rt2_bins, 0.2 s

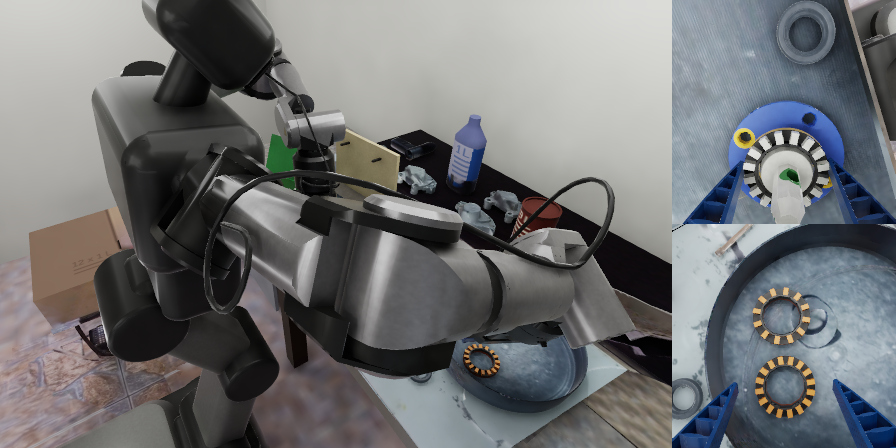R 341 -430 68, 21 37 -91, 87 -50 -1, 75. L 237 -25 35, -6 -19 -98, -94 34 -1, 64. Camera -111 -650 659, 42 67 -62, 84 -54 0

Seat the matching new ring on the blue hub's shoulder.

0 128 128 128 128 128 128 63 128 128 128 128 128 128 116
